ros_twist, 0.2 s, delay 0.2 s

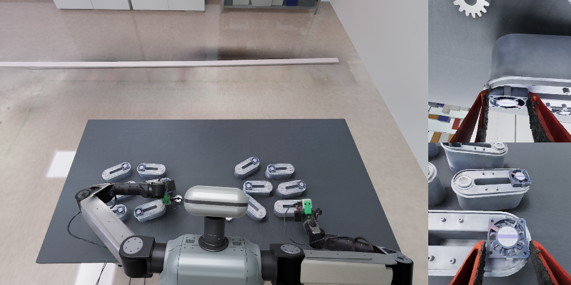R 311 -437 124, 78 -6 -62, 5 -99 16, 38. L 402 258 116, 51 4 -86, -21 97 -8, 38. Camera -129 7 1303, 57 1 -82, 5 -100 2

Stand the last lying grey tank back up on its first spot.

right_twist: {linear: {x: 0.000, y: -0.006, z: -0.028}, angular: {x: 0.11, y: 0.01, z: -0.11}}
right_gripper: {position: 0.000}
left_twist: {linear: {x: -0.006, y: 0.004, z: -0.024}, angular: {x: 0.06, y: 0.04, z: -0.10}}
left_gripper: {position: 0.000}
